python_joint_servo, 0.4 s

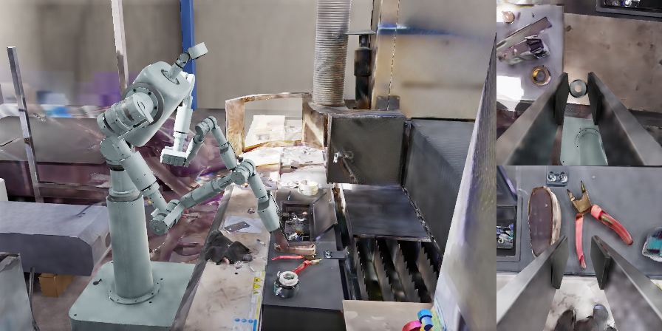R joints 159 -90 -72 -97 0 102 -19, 553 -395 58, 42 1 -91, 3 -100 0, 30. L joints -119 -105 159 -125 46 119 -46, 333 141 71, 41 6 -91, 12 -99 -1, 25. Camera 573 -1774 844, -10 93 -34, 99 11 0
right.servo_j([2.778, -1.563, -1.257, -1.692, -0.001, 1.772, -0.339])
right.gripper.move(0.030)
left.servo_j([-2.085, -1.838, 2.778, -2.183, 0.800, 2.076, -0.799])
left.gripper.move(0.025)

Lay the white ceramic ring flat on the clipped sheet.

right.gripper.move(0.029)
left.servo_j([-2.072, -1.897, 2.626, -2.176, 0.966, 2.180, -1.100])
left.gripper.move(0.012)
